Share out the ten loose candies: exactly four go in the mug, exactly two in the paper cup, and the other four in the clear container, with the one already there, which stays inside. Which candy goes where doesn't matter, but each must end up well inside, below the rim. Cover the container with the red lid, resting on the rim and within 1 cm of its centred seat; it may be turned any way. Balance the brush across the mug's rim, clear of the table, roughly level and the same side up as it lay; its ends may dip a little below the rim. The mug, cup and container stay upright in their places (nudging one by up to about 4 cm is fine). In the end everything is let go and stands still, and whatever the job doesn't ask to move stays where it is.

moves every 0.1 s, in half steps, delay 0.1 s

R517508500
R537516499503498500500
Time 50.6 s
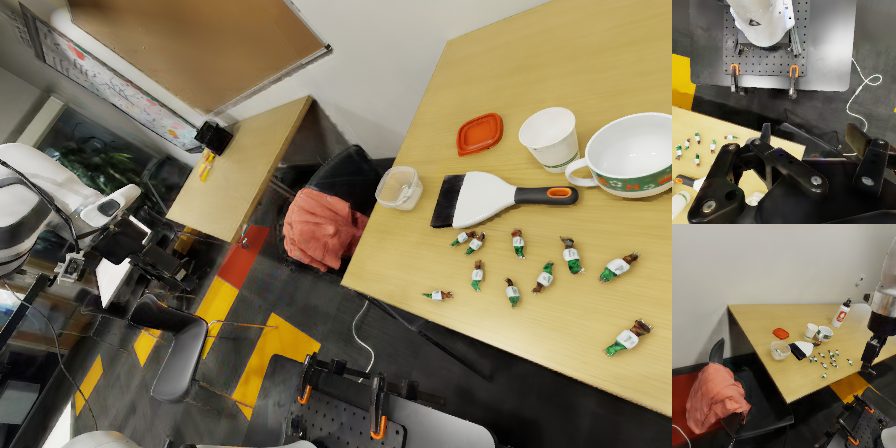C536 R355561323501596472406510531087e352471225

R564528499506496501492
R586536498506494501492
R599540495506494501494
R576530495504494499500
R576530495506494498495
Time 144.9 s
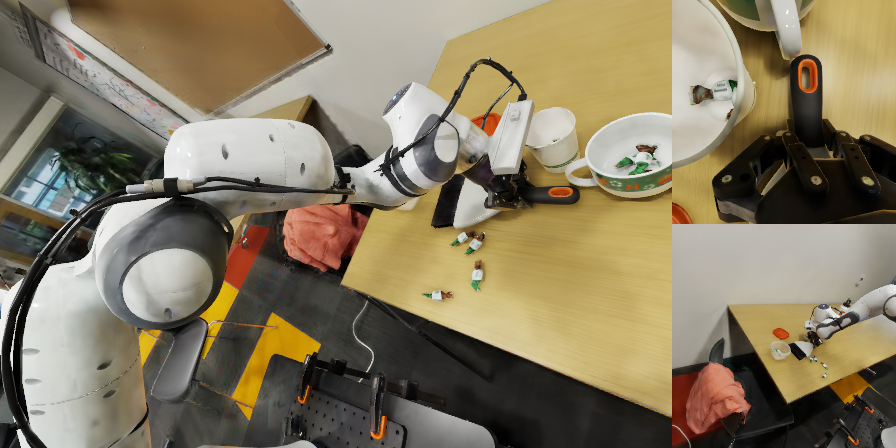C536 R493659364525596485450500413035e418523303

R498500501500500500465
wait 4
R496494501
R494488505
R484474512
R477460520
R478444517
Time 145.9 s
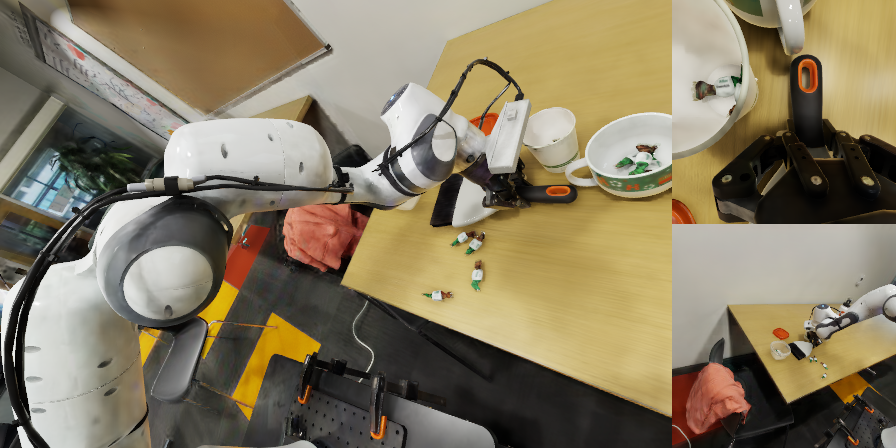C536 R492659365526596485450500413035e418523303

R478430511
R484424499
R485422486
R482440479495502506490
R478456477495502506490
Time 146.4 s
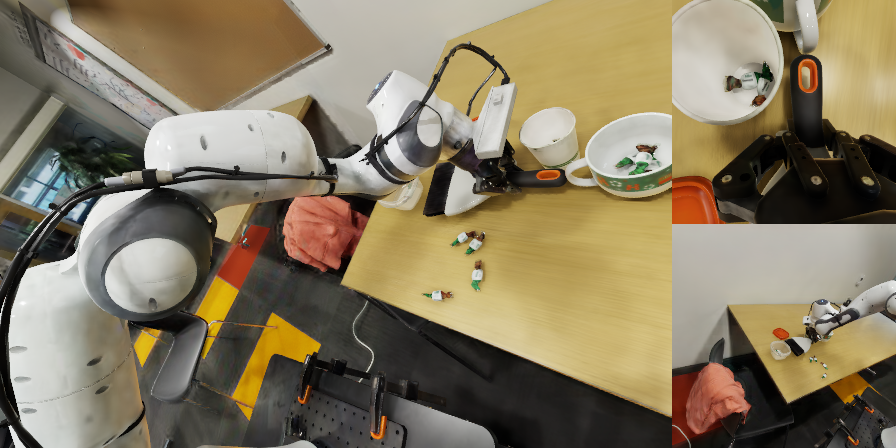C536 R492652370528595488451503413035e415520304

R475470476495502506490
R473476478495502506490
R474478479495502506490
R477476480495502506490
R481476484498502507490
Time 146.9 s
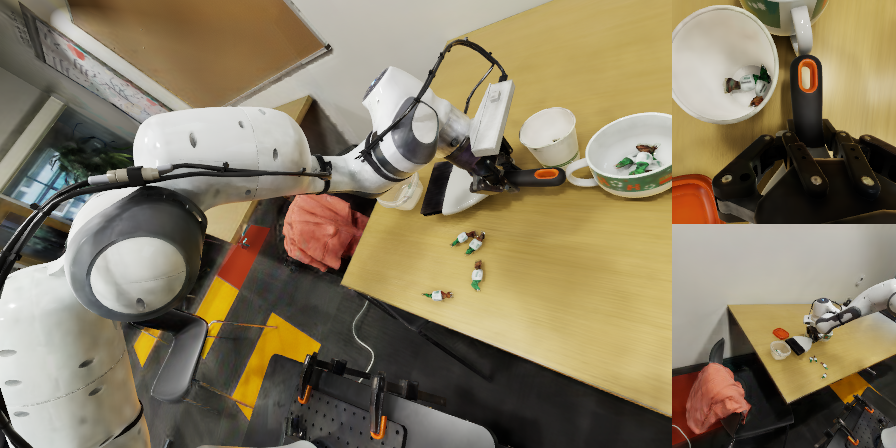C536 R491649369528595486451502413035e415518303

R484480489
R490490493
R496498495
R500506497
R503508500
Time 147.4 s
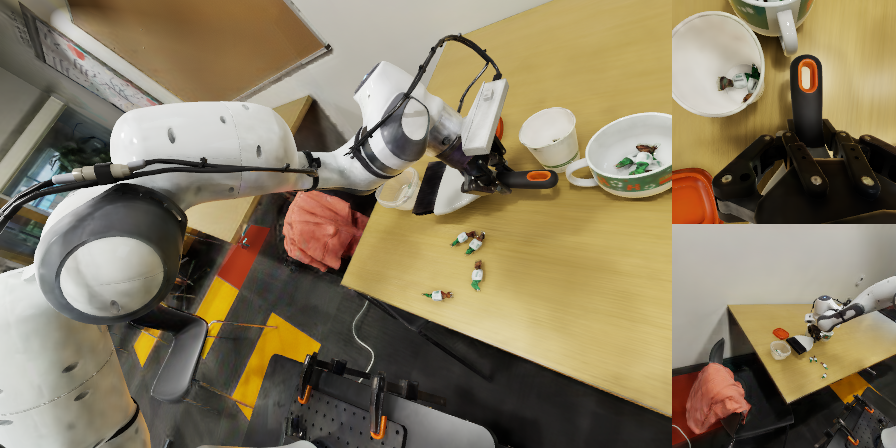C536 R488646367525595485449500414035e414514302

R505506504
R505504506
R505504506
R505504506
R505504506
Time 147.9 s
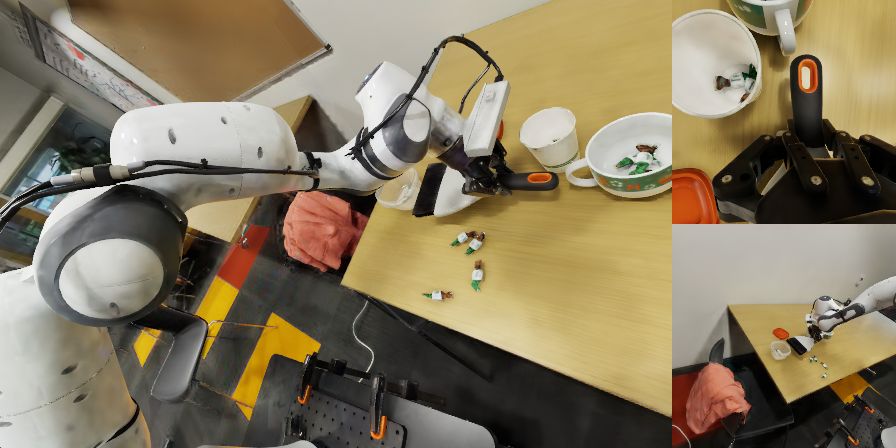C536 R488646366525596485450499413035e414513301

R505504506
R505504506
R505496506
R505488506
R504468505
R502448503
R499428498499502498490
R497412492497506500490
R493414488498522501490
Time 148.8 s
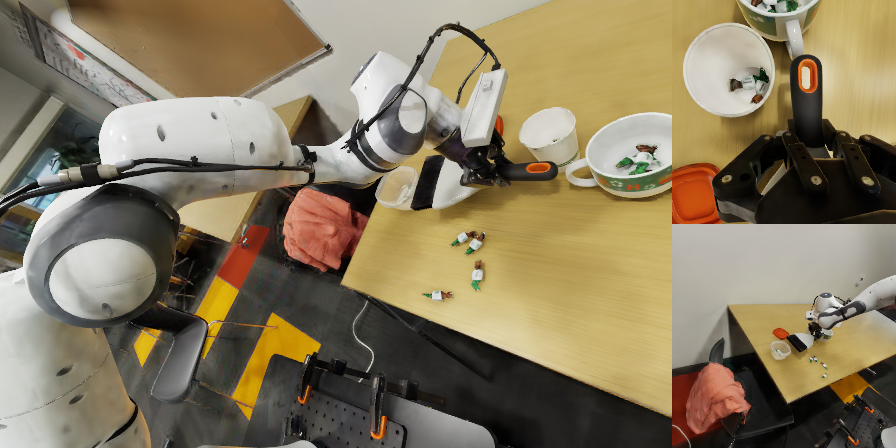C536 R490641369526596487450501413035e414512300

R491420484498534501490
R491426482498546501490
R494432482500552500490
R498434484499556498490
R501434484499558498490
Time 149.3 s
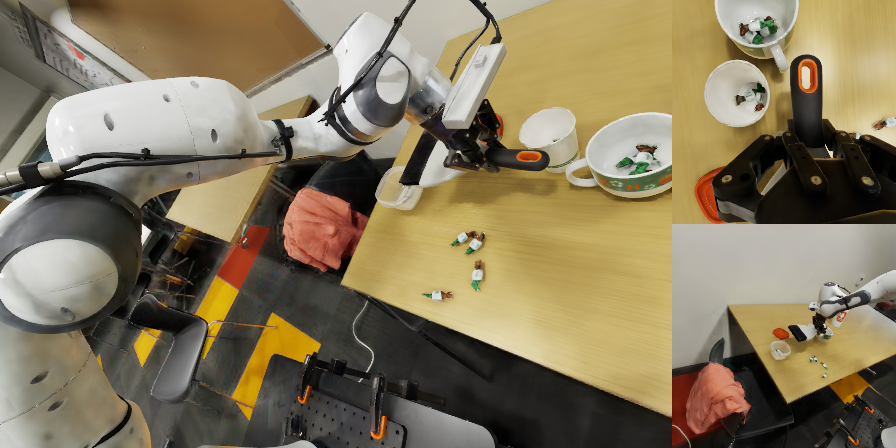C536 R490628368521596483433501426035e411506298

R506434481499560498490
R512434479498560497490
R521438472498560497490
R527442470498560497490
R535454463498560497490
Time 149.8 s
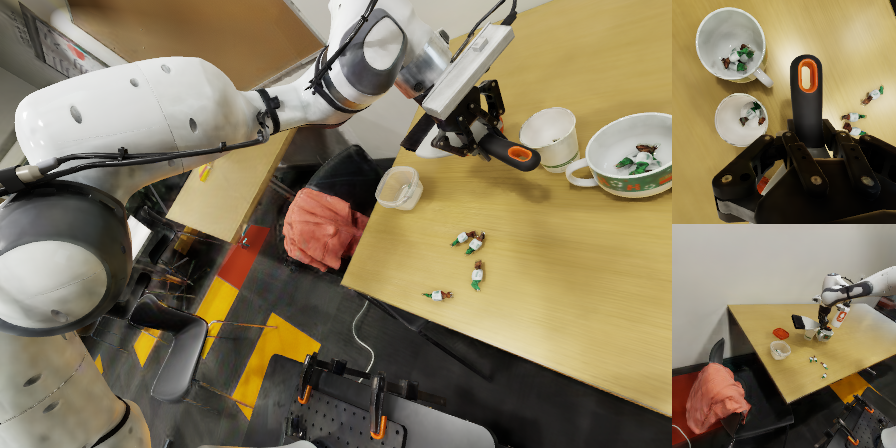C536 R492617365512597478412501453035e411505298

R540464460498560497490
R546482458498560497490
R550496460498560497490
R551512461498560497490
R551522464498560497490
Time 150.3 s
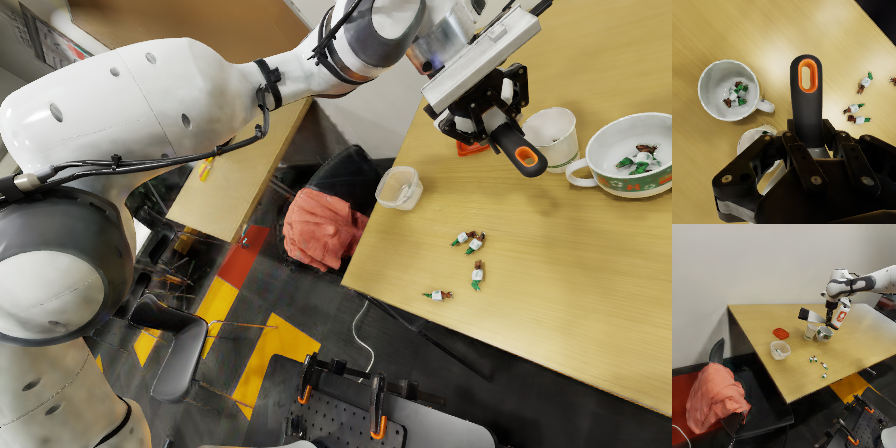C536 R498611358504597477401500486035e414507296

R550528467498560497490
R549530468498562497490
R547532469498562497490
R548534471496560495490
R547536472495560496490
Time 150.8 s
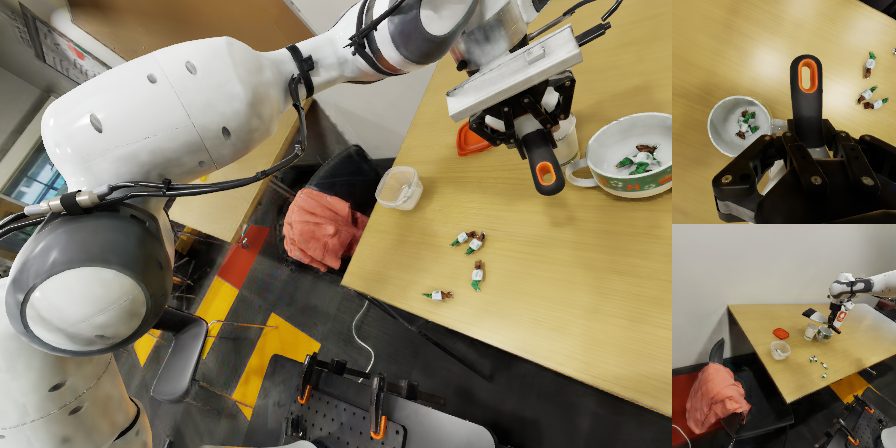C536 R505616353496598479402499517035e419513296

R544538472495560496490
R544540475496560498490
R542542473496560498490
R541542474496560498490
R539544475495558496490
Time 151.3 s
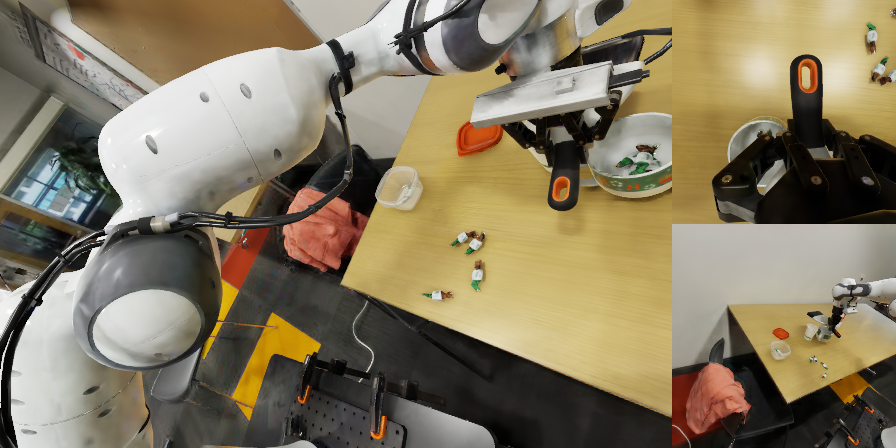C536 R512624347487598483415498553035e425524294

R534542479495554496490
R530540483495550496490
R523536488495542496490
R517534490493536498490
R512530493493526498490
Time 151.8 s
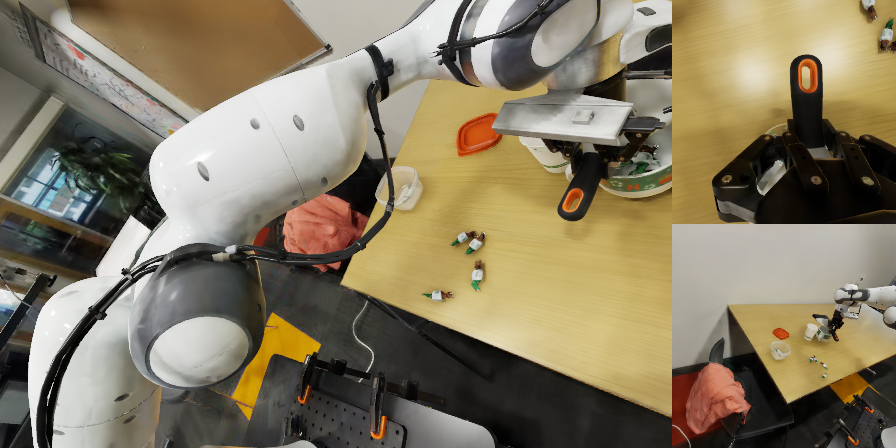C536 R516632344482598489434496575035e430533292

R508528494492518496490
R508524494492512496490
R508520494492508496490
R509516496492508496490
R509518496492508496490
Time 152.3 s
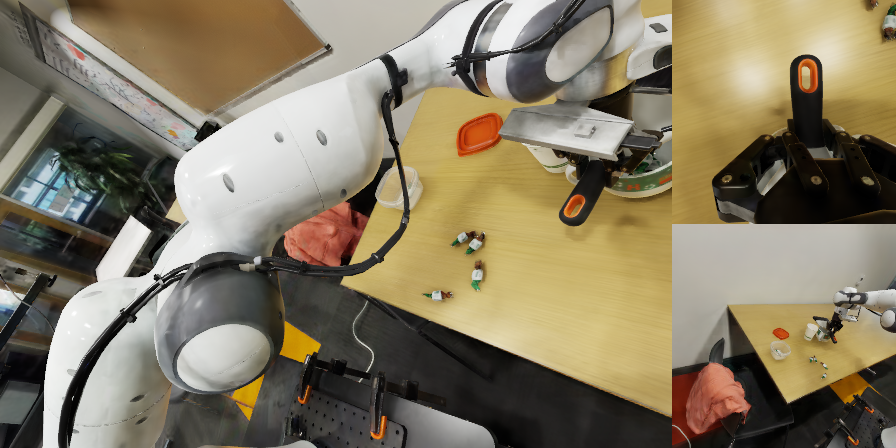C536 R517636344481598490438496579035e431537292

R508520494492508496490
R507516492492506496490
R507510492493506498490
R507504492492506496490
R508502491494506495490
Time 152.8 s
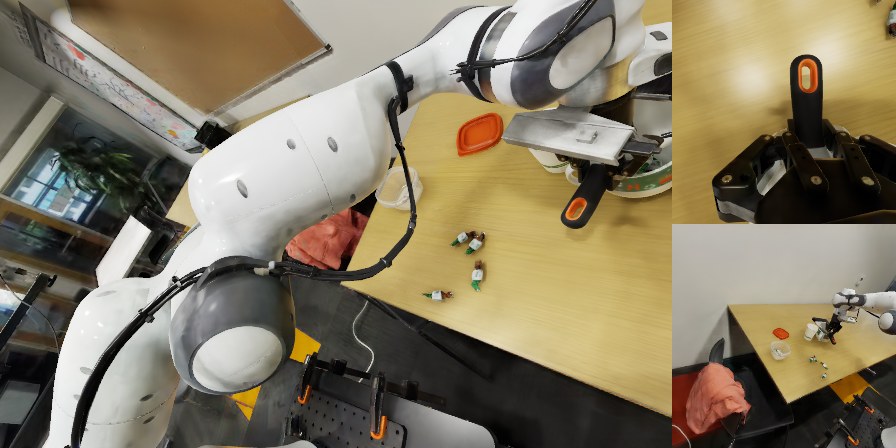C536 R517639345481598490439496579035e431540292

R507500492493506498490
R507500492493506498490
R507500492493506498490
R502502493495504496490
R499502496
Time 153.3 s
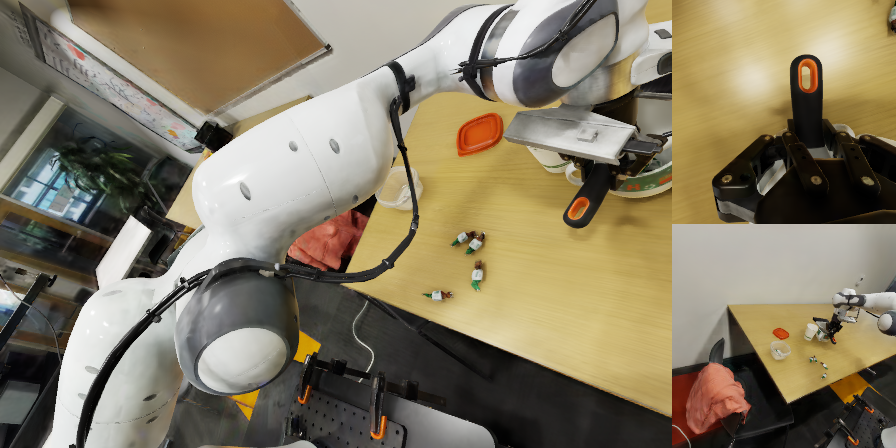C536 R518639344482598489440498580035e431541292

hold
hold
hold
R499500496
R501500494
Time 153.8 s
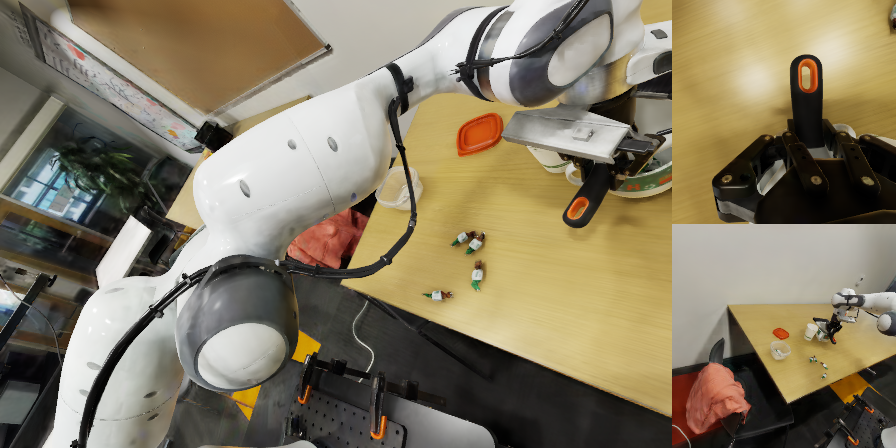C536 R518639344483598488441500581035e431541293

R499500496
R499500496500500500521
R499500496500500500521
R499500496498500501521
R499498498500500500514
R500496500500500500506
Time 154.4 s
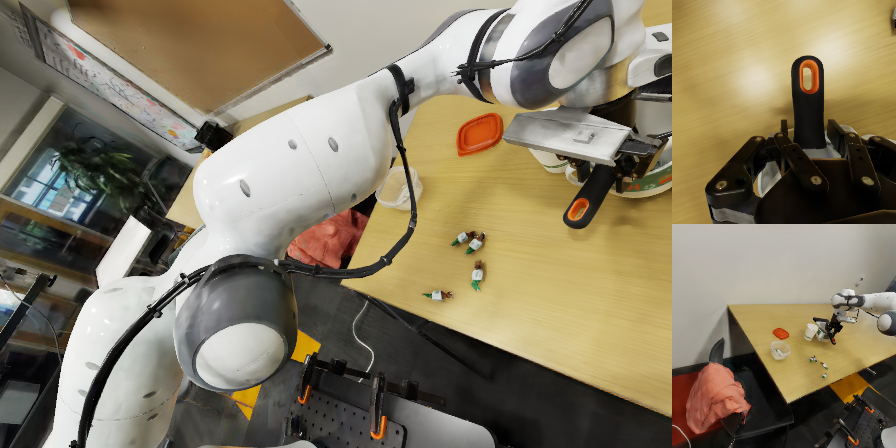C536 R518640344483598488441500581053e431541293

R500496500
hold
hold
hold
hold
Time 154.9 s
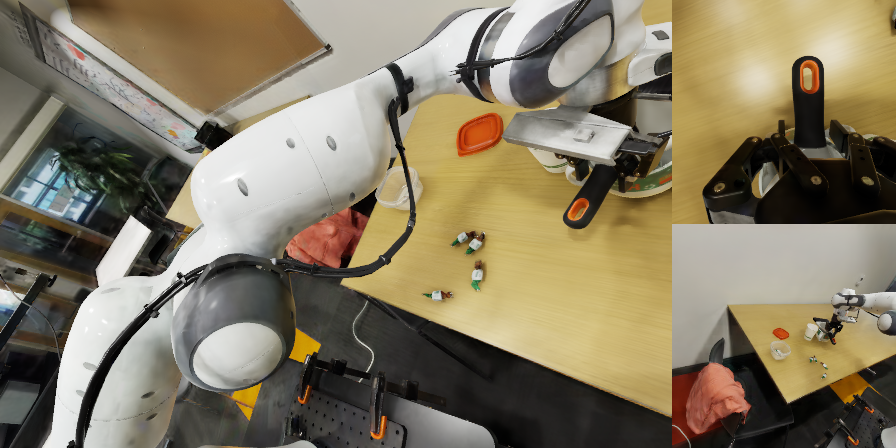C536 R518640343483598488441500581056e431541293

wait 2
R500484503
R500466503
R495426504502506499500
R487392502502514499500
R455382507500524497500
R421386512500532497500
R394424515502532496496
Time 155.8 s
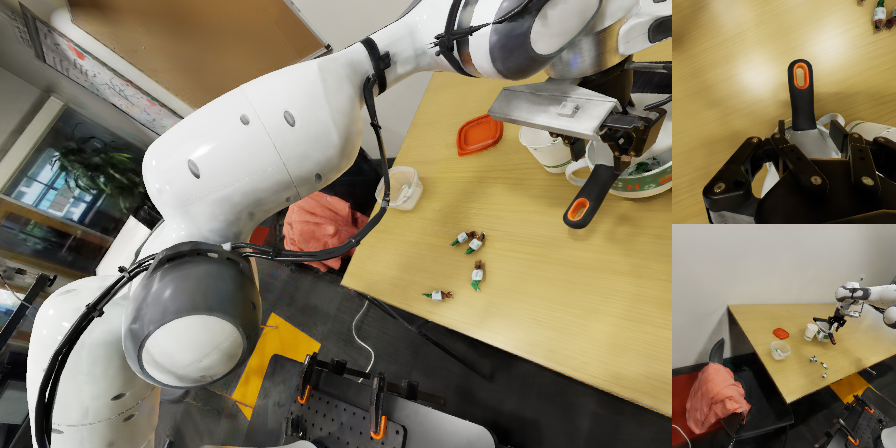C536 R519628344485598489446501584056e429532292

R380462513502532496500
R376490508502532496500
R380512503502532496500
R388520502504534495500
R396522501504534495500
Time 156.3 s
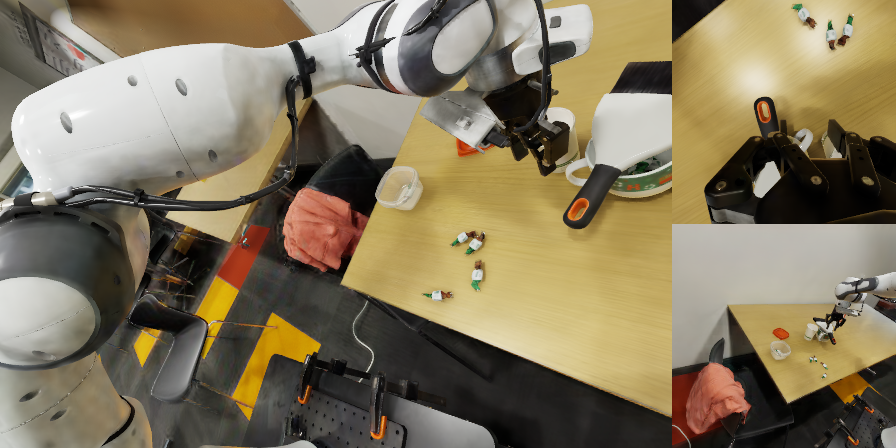C536 R499620350488599492463503593052e417507293

R402526504505534494500
R409528506505534494500
R412530509505534494500
R417532510505534494494
R421536512506534491494
